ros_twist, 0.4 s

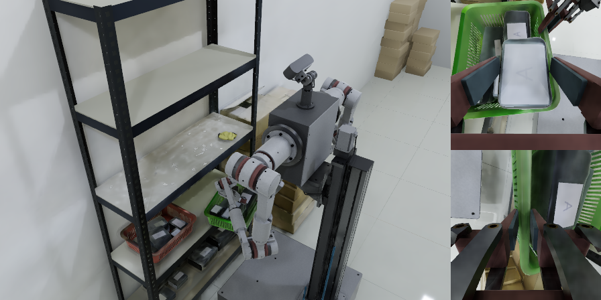R 280 -192 -337, 44 11 -89, 87 21 46, 14. L 316 -29 -237, 8 -63 -77, -99 -14 1, 64. Camera -543 1270 1145, 48 -67 -56, -81 -59 0

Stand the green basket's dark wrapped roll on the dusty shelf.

right_twist: {linear: {x: 0.000, y: 0.000, z: 0.000}, angular: {x: 0.00, y: 0.00, z: 0.00}}
right_gripper: {position: 0.000}
left_twist: {linear: {x: -0.023, y: 0.049, z: 0.258}, angular: {x: -0.29, y: 0.05, z: -0.66}}
left_gripper: {position: 0.023}
